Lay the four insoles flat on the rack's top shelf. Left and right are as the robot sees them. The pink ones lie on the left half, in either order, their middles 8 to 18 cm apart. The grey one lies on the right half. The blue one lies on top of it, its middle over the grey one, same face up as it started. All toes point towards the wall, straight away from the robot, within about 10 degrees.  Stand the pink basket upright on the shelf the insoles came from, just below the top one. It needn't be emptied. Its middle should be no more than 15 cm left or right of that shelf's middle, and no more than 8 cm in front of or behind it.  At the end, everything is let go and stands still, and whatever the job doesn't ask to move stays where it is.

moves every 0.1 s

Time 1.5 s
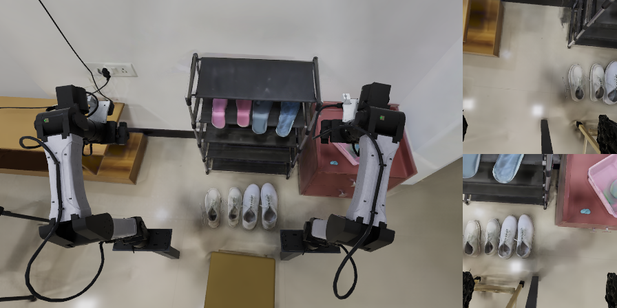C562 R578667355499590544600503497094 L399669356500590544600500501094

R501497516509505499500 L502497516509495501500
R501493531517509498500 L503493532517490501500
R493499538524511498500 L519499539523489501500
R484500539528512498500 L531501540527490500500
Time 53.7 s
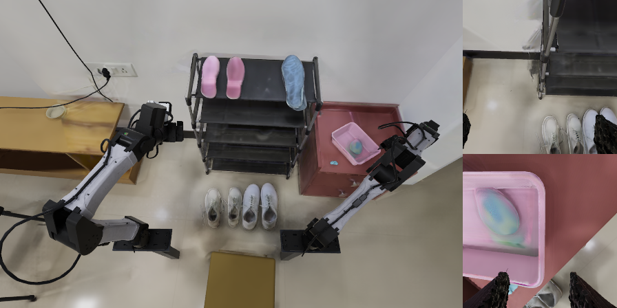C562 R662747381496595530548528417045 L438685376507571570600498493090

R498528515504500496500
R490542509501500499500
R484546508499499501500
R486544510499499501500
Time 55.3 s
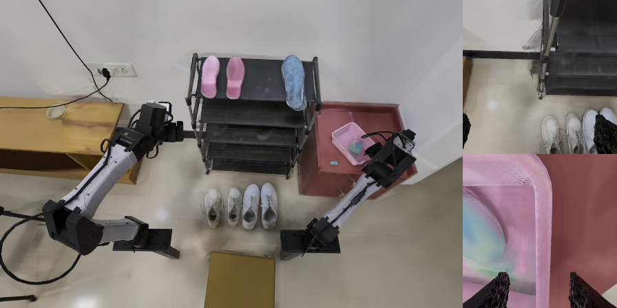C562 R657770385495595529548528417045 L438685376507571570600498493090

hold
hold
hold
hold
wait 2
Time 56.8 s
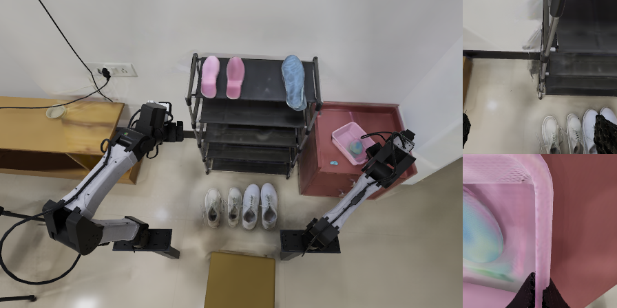C562 R657770385495596529548528417006 L438685376507571570600498493090

R500500501500500500495
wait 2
R499490495499499501495
R498481490498499502495
R498465486
R498449483499500501495
R500443482
R506439488503500497495
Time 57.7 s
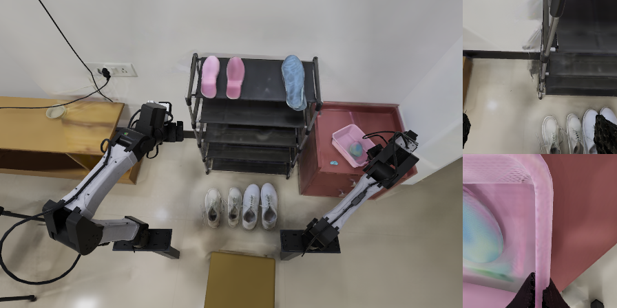C562 R656765380492596525546526415006 L438685376507571570600498493090

R509448496505499496495
R504461499504498497495
R502472501503498498495
R500476500503498498495
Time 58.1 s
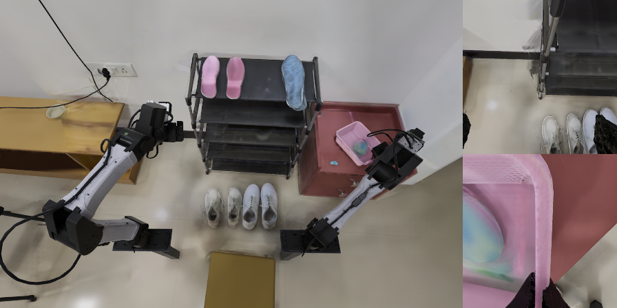C562 R657760379494596527546527415006 L438685376507571570600498493090

R501475501503498498495
R502475502503498498495
R505473505504499497495
R505476505504499497495
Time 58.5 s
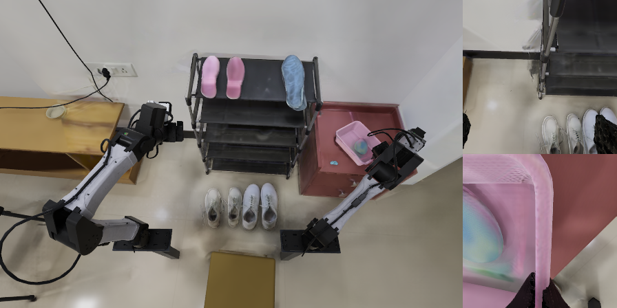C562 R657756379494596527547527416006 L438685376507571570600498493090

R504484504503500498495
R501496501
R498504500
R498506500
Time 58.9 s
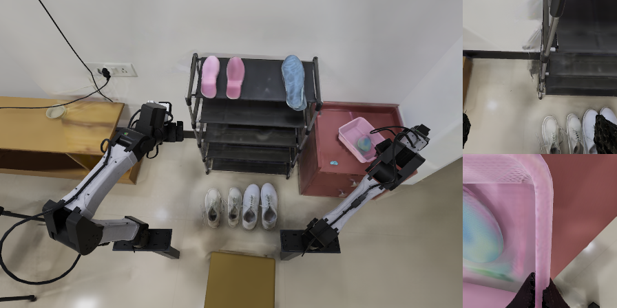C562 R658752379496596529548527417006 L438685376507571570600498493090

R498506500
R498505500
R498505500
R498506500
R499505500
R499505500
R499505499
R499505499
R499505499
R499505499
R499505499
R499505499
R499505499
R501499496501505499495
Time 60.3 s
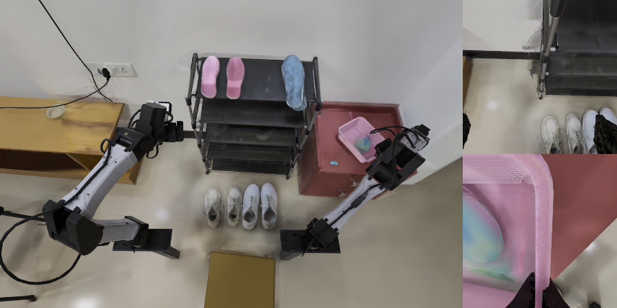C562 R658752380496595530548528417006 L438685376507571570600498493090

R502494492503510497495
R492483474502515498495
R488461463503518496495
R490436458505520492495
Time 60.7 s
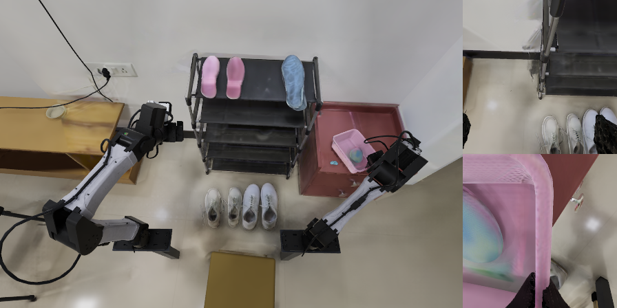C562 R647758366489597523534526410006 L438685376507571570600498493090

R493427457506522489495
R488433455505523489495
R479445451502524491495
R465456458500522493495
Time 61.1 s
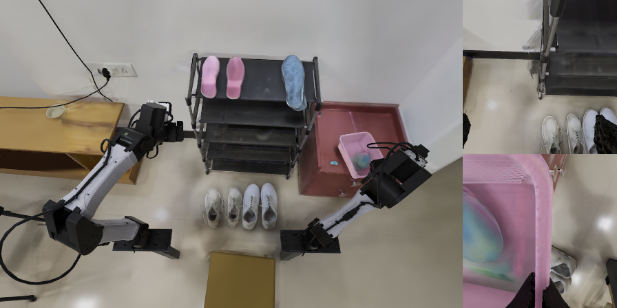C562 R639742351497596527518527405006 L438685376507571570600498493090

R455460466500520493495
R446465479500517492495
R439470490500515492495
R434477499500512493495
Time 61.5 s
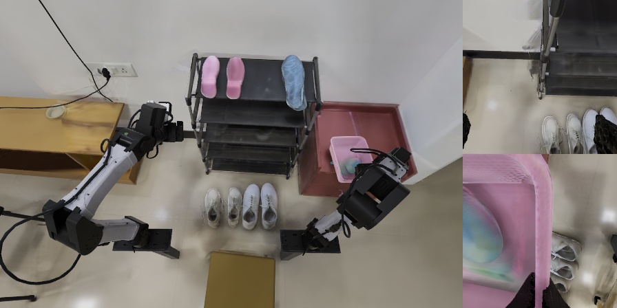C562 R616732342503597526503526403006 L438685376507571570600498493090

R433482500500513494495
R434484498500514494495
R436485498500514494495
R437485499501514494495
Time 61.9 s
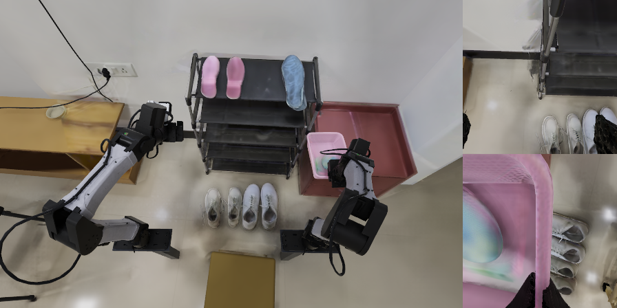C562 R589729344504596526502526403006 L438685376507571570600498493090

R437486499501514494495
R436486501502513494495
R437486502504512494495
R437485507505509494495
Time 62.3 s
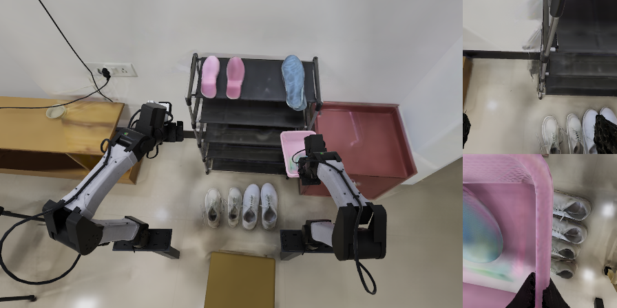C562 R565727345504597525503525403006 L438685376507571570600498493090

R437481515506506494495
R440481529506505494495
R443482537506504495495
R453486546505504494495
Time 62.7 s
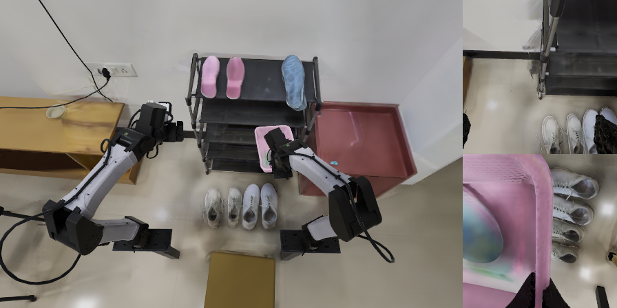C562 R538725352504597524508524403006 L438685376507571570600498493090

R459487552505504494495
R472489559504505493495
R481491562504505493495
R489492563503505493495
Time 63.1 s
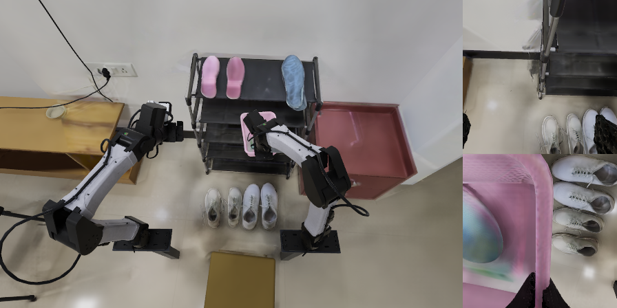C562 R524725371505597524507524403006 L438685376507571570600498493090

R493493562502505493495
R499494560501505493495
R501496556501505492495
R501498548501503493495
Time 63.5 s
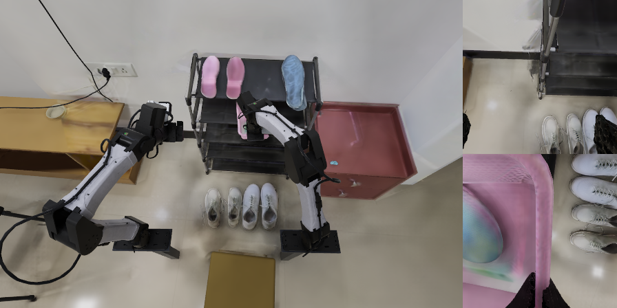C562 R518726393506597525502525403006 L438685376507571570600498493090

R500500544501502493495
R503502535501502494495
R506503531501501494495
R510504521501501494495
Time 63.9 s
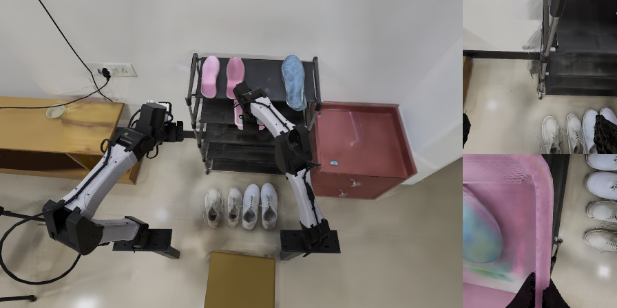C562 R515729406506597525500526403006 L438685376507571570600498493090

R511504516501501494495
R511500508501500494495
R510499505501500494495
R510499502501500494495
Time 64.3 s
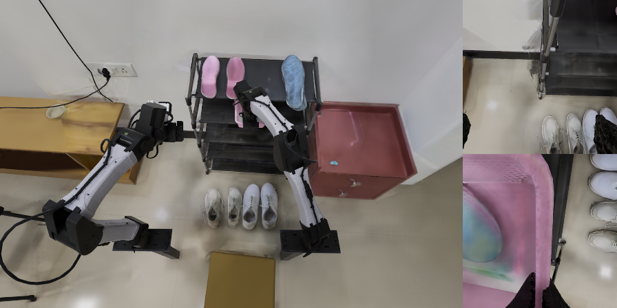C562 R515730408506596526499526403006 L438685376507571570600498493090

R510499502501500494495
R510499502501500494539
R510500502501500494539
R509500502501500494525
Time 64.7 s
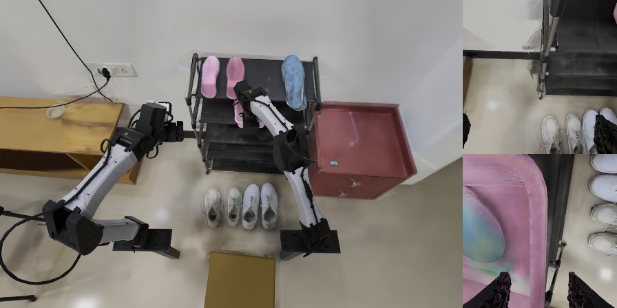C562 R516730408508596526500526404043 L438685376507571570600498493090

R507500501500500495500
R504499500
R502499499
R501493492498500499500
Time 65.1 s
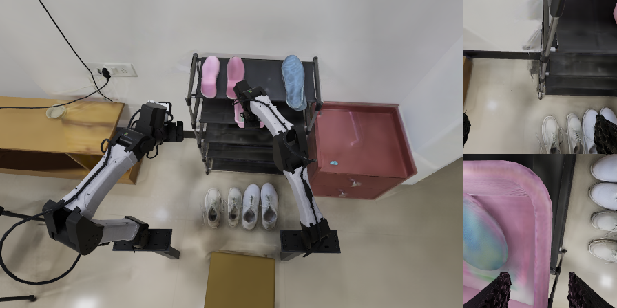C562 R517730409511596526501526404043 L438685376507571570600498493090

R500487487497500499500
R498480487
R496472489
R495467494503500502500
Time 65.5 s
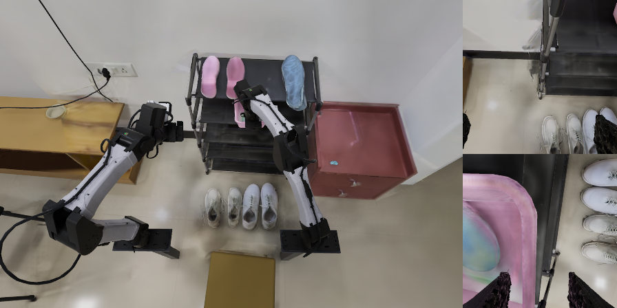C562 R519727406513596523501523403043 L438685376507571570600498493090

R494467496504500503500
R494472496504500503500
R493472498504500503500
R493473499505500503500
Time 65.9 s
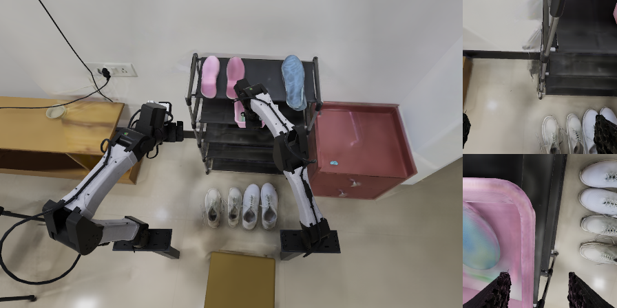C562 R519726406514597522501522402043 L438685376507571570600498493090

R493474499505500504500
R493478498504500503500
R493478498504500503500
R493479498504500503500
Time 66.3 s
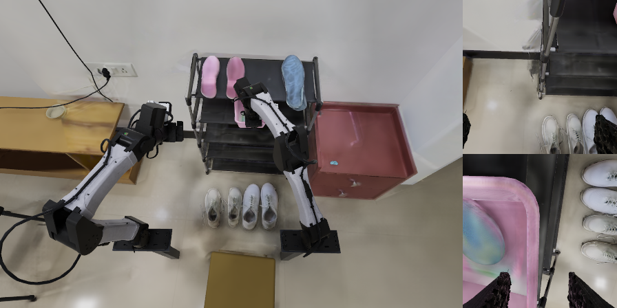C562 R518724406513596524501524403043 L438685376507571570600498493090

R494481498503500503500
R496488499502500502500
R499498499
R500504500
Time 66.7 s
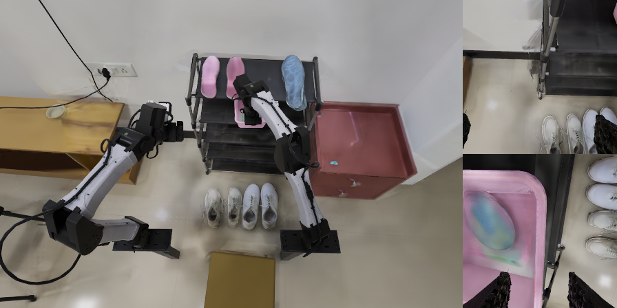C562 R517719406511596527501527404043 L438685376507571570600498493090

R499505500
R499505500
R499504500
R499505500
R499504500
R499504500
R500504500
R500504500
R500504500
R500504500
R500504500
R500504500
R500504500
R500504500
R498500497502499501500
R496497494504498501500
R495490479505496501500
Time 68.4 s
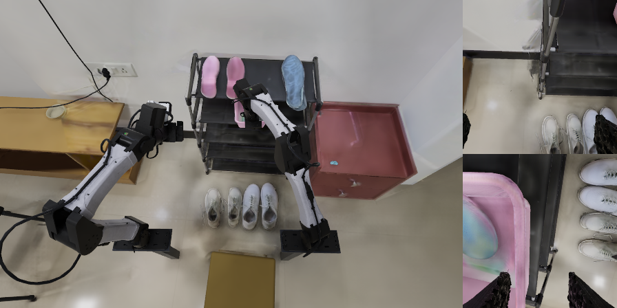C562 R518724402513597522502522402043 L438685376507571570600498493090

R492471470509493503500
R492461459511488504500
R493461454511485504500
R513470456510484504500
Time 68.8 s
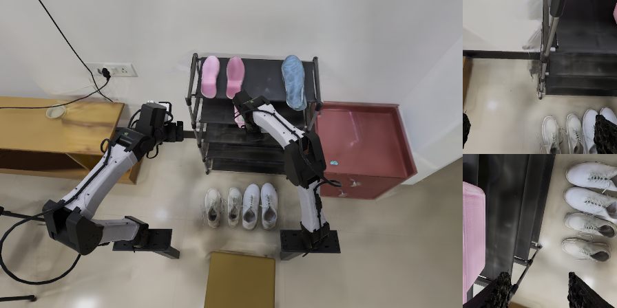C562 R519719384511596524512523403043 L438685376507571570600498493090

R531478460509485504500
R550483468508487505500
R560482478509489506500
R565482483510491507500
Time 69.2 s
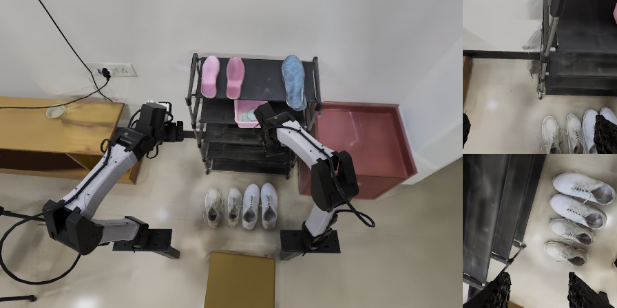C562 R536717369506597525519524405043 L438685376507571570600498493090

R564483482510492506500
R556485485510494505500
R549487488510496504500
R535489494509497503500
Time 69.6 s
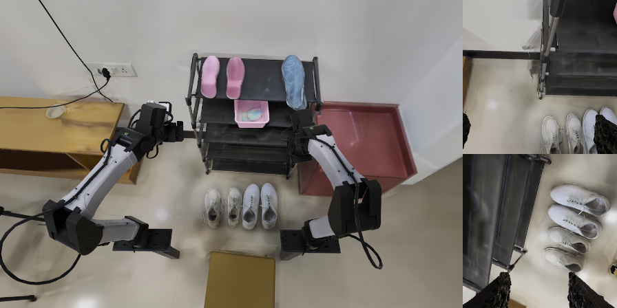C562 R557714362502596529516528406043 L438685376507571570600498493090

R526491497508498502500
R512492503507497502500
R505493504507497501500
R501493506507497501500
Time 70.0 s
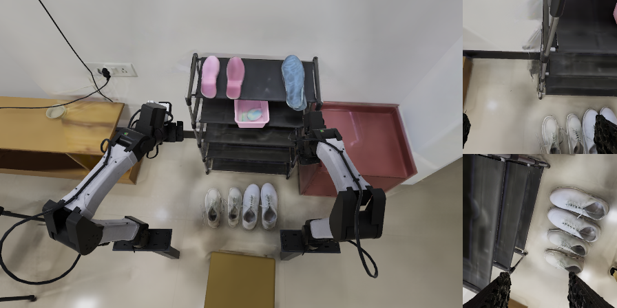C562 R562714360501595530516529406043 L438685376507571570600498493090

R500493505507497500500
R500492506507498500500
R501492506507498500500
R501493505506499500500
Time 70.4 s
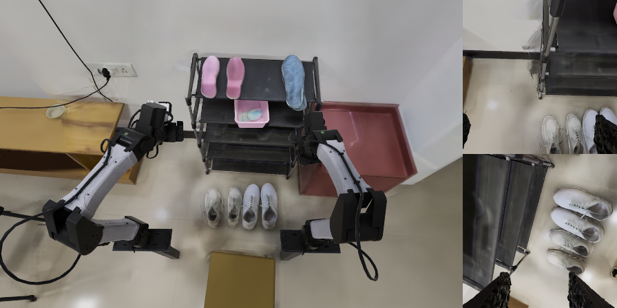C562 R562713361501595532517532407043 L438685376507571570600498493090

R501496504504499500500
R501499502
hold
hold
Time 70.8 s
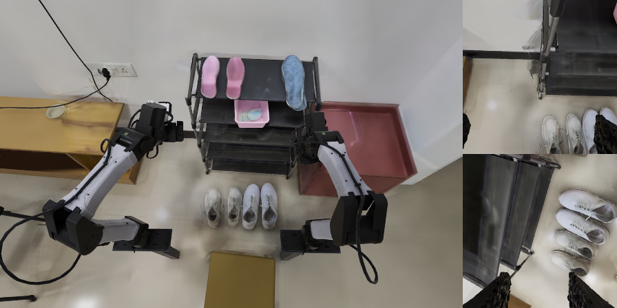C562 R562712362500593536518535408043 L438685376507571570600498493090

hold
hold
hold
hold
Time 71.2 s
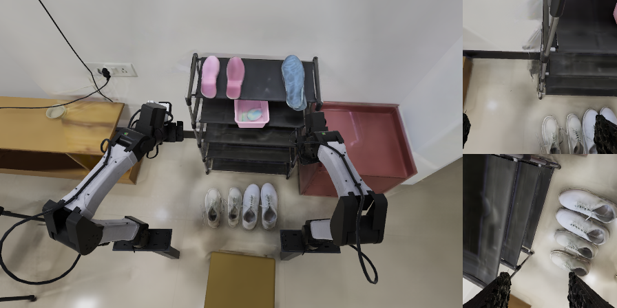C562 R562712362500593536518535408043 L438685376507571570600498493090

hold
hold
hold
hold
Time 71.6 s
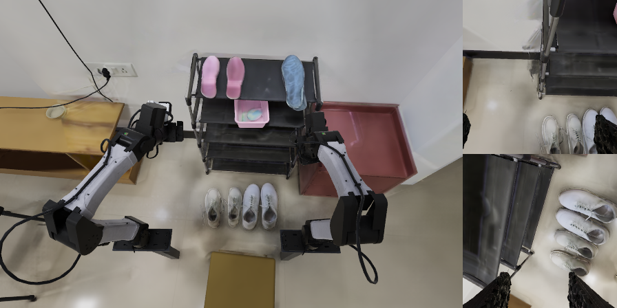C562 R562712362500593536518535408043 L438685376507571570600498493090

hold
hold
hold
hold
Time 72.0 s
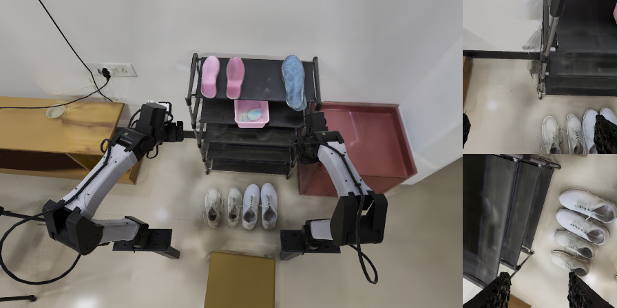C562 R562712362500593536518535408043 L438685376507571570600498493090

done
